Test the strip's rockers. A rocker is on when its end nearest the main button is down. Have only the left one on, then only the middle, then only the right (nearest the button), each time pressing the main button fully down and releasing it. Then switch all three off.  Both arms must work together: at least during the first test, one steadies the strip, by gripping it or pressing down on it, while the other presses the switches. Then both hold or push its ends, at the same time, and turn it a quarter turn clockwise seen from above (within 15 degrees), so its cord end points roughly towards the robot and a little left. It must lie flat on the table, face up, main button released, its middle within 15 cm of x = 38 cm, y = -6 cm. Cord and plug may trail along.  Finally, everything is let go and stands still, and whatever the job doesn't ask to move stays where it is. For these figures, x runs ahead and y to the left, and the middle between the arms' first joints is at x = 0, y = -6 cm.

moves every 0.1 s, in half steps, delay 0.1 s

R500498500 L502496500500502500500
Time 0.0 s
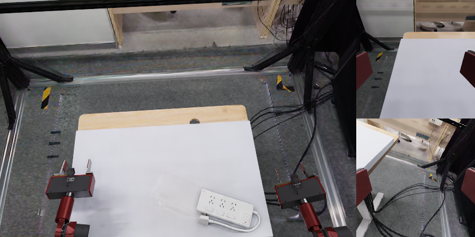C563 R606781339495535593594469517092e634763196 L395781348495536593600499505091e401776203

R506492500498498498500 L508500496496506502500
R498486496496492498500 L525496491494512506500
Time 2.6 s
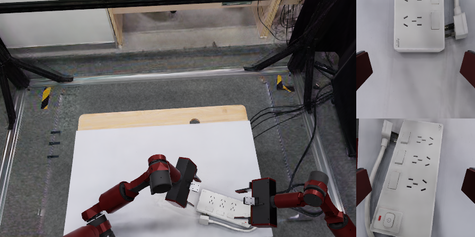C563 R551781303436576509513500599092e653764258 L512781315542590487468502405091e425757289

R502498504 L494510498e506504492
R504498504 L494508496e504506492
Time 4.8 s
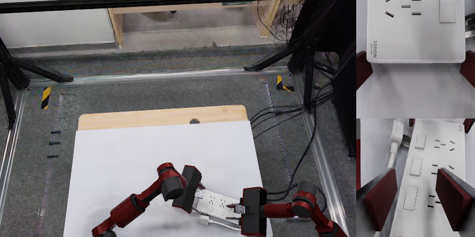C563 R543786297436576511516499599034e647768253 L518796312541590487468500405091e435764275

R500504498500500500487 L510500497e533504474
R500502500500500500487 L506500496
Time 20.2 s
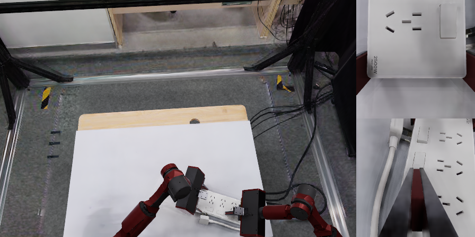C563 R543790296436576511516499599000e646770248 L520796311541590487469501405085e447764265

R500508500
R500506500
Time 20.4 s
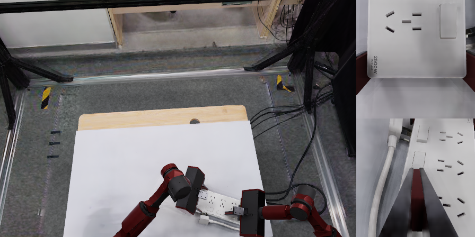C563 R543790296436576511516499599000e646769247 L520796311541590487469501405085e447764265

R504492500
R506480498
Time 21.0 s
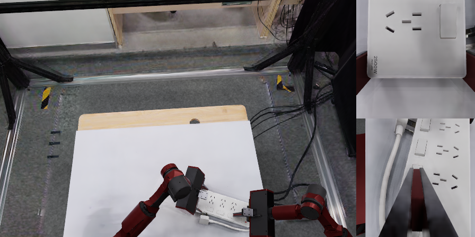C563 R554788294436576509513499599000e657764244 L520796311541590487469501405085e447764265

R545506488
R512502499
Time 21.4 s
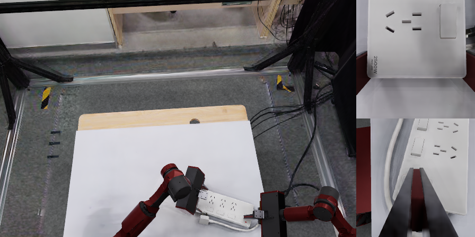C563 R560788293437577507511500599000e662760241 L520796311541590487469501405085e447764265

R509498511500500494500 L500500500500500500507
R519496523499500488500
R532498544497500480500
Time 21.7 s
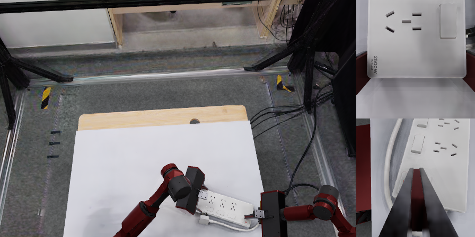C563 R563788296442581506511501599000e661761248 L520796311541590487469501405085e447764265

R541502558498500472500
R543504558498500472500
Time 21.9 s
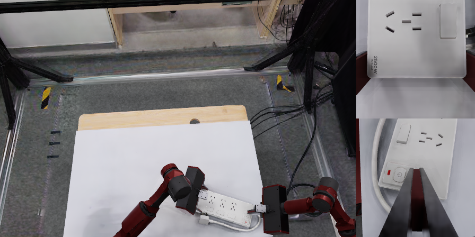C563 R567788300449586505511500599000e659761254 L520796311541590487469501405085e447764265

R541506556497500474500
R524516537499500478500
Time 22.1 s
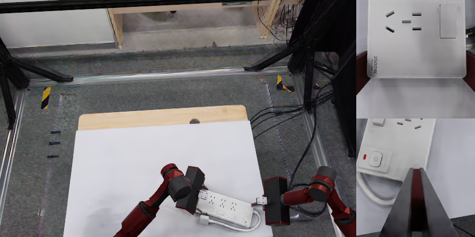C563 R571789306458591504511501599000e657760263 L520796311541590487469501405085e447764265

R507524518501500484500
R500526504498500492500
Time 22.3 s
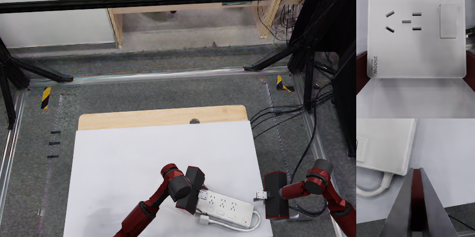C563 R572792308464593504511500599000e655760266 L520796311541590487469501405085e447764265

R498526494498500496500
R497518486
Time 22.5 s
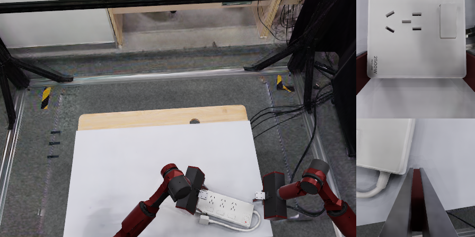C563 R572794309466594504511500599000e654761266 L520796311541590487469501405085e447764265

R493510482 Le508500492
R493504484 L498500502e508498494
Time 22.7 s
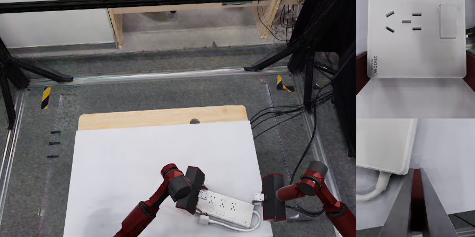C563 R572796307466594504511500599000e654761265 L520796311541590487469501405085e447764265

R491502483 L498498502
R489500487500502500500 L493498510500506502500
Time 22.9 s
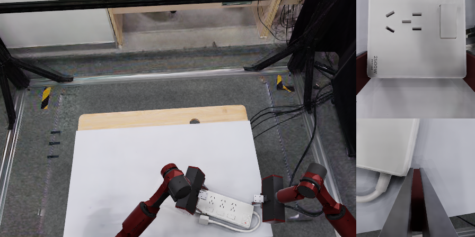C563 R571796306466594505512499599000e654762265 L520796311541590487467501406086e447764265

R486500491 L491498516500510502500
R480500491500504500500 L489498525502516502500
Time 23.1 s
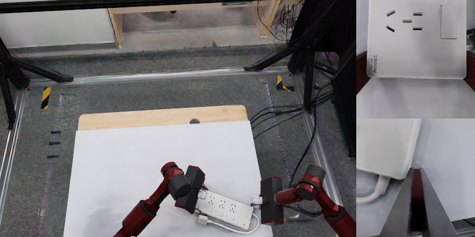C563 R570796305466594505513499599000e652763264 L519796312540590485463501407086e447763268

R474500491500506500500 L484498531502520504500
R467500488500506500500 L482498539502526504500
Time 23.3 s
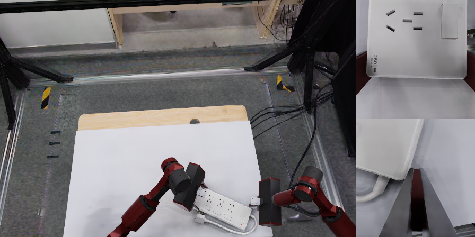C563 R567796304466594506515499599000e650764265 L517796315537591482456501410086e446761273

R459500486500508500500 L479500545502532504500
R451500483500508500500 L481498549504538504500
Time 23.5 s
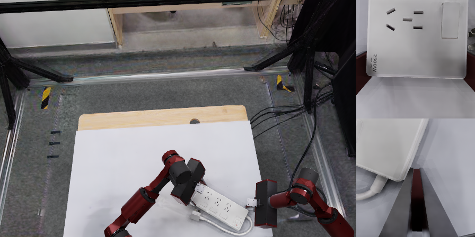C563 R561796302467594507519499598000e645767266 L515796321532592477442501419086e445756281

R443500483500510500500 L481498553506542506500
R435500482500510500500 L485496555506546506500
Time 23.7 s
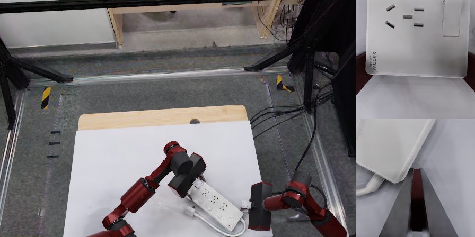C563 R555796300467594508523500597000e638769266 L513797326526593474429501430086e444749289

R431500484500510500500 L487496553506548504500
R429498486500510500500 L491494548508548504500
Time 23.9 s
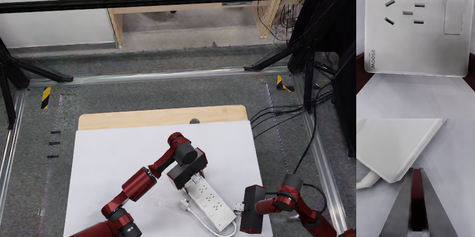C563 R547796298468594509527500596000e630772267 L511797332519594472417501444086e445742296

R425498486500510500500 L498496544508548504500
R422500490500512502500 L502496538506548502500
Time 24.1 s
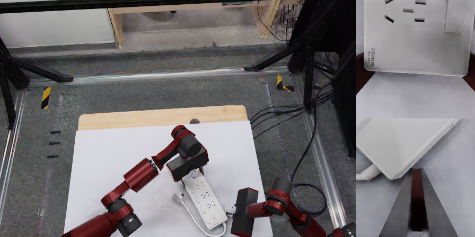C563 R539796296468594510531500595000e621774268 L511797336513595472408501461086e447734301

R422500492502512502500 L504494534508548502500
R426498494502510500500 L509494527508546500500
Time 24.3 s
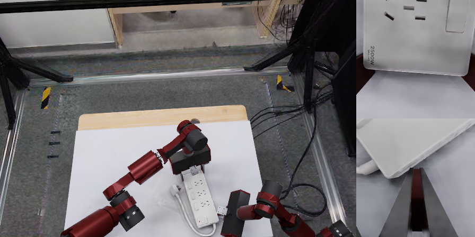C563 R533796295468594512534499594000e615775268 L510797339508596473404501474086e450729304

R430498496500510500500 L511496521506544500500
R438498499500508500500 L513498513506540500500
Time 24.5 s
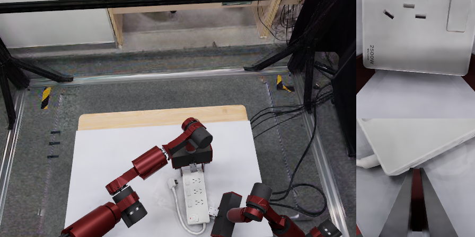C563 R526797295469594513538500592000e607776268 L511797342503596474400501490086e453723305

R446498501500508500500 L516496509506536500500
R456500502500508500500 L514498505506530500500
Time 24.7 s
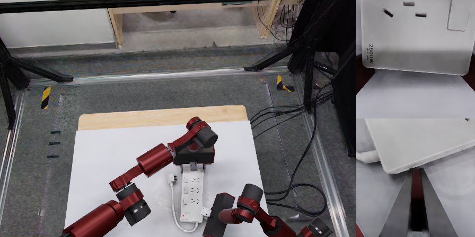C563 R520797295470594514541499591000e601776268 L512797343500597476400501504086e457718306

R464500502 L514498501504524498500
R474500503500504500500 L512500497502518498500
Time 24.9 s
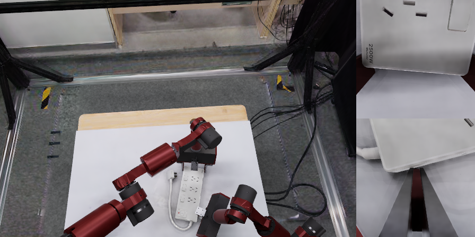C563 R516797295470594515542499591000e597776268 L513797344498598478401500513086e459715306

R482498501 L510500497502514500500
R490498501 L508502496500508500500
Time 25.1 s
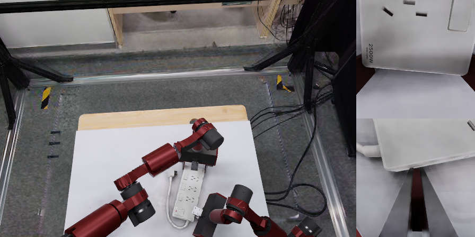C563 R514797295470594515544499590000e595775268 L513797344496598480402500518086e461714305

R494500502 L508500496500506498500
L506500496e504508494
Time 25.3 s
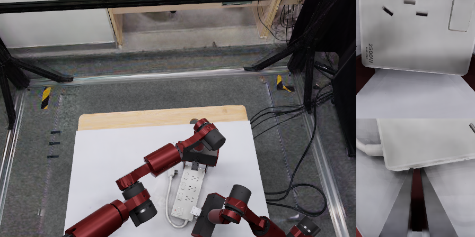C563 R513797295470594515544499590000e595775268 L514797344496598480402500520086e461713305

L502500496
L504500494
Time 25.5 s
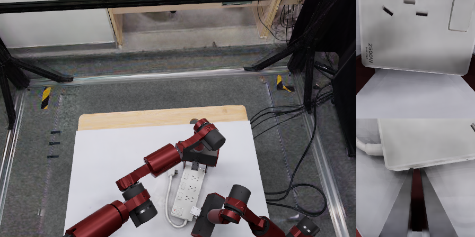C563 R513797295470594515544499590000e595775268 L514797344496598480402500520086e461714305

L504500494
L504500496
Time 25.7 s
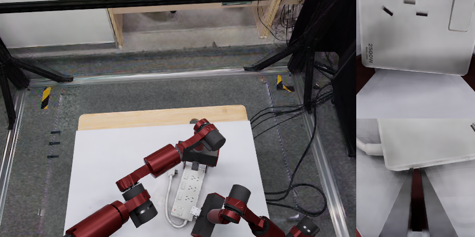C563 R513797295470594515544499590000e595775268 L514797344496598480402500520086e461714304

hold
hold
